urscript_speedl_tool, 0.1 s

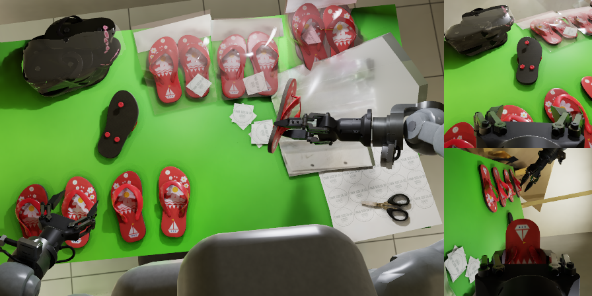R 130 1165 237, -95 30 8, -28 -94 18, 60. L -324 1247 93, 23 70 68, 95 -2 -30, 81. Camera 1339, 0 99 16, 100 0 0

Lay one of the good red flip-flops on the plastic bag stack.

speedl(in_tool([-0.072, -0.077, -0.088, 0.65, -0.23, 0.24]), a=5) # right
rq_move(129) # right
speedl(in_tool([-0.118, 0.012, -0.077, 0.20, 0.01, -0.06]), a=5) # left
rq_move(20) # left
